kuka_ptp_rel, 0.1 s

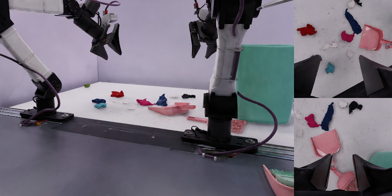R joints 13 63 63 -42 -18 -12, 281 -192 229, 62 46 -64, 56 -82 -5, 45. L joints -22 55 53 -34 8 -13, 256 168 222, 70 -42 -58, -33 -91 26, 85. Camera -676 -364 280, 90 37 -23, 38 -93 0

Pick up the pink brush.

R: PTP_REL {A1 2.10, A2 0.25, A3 -0.61, A4 -2.78, A5 -0.29, A6 -4.14}
R: GRIP(44.6)
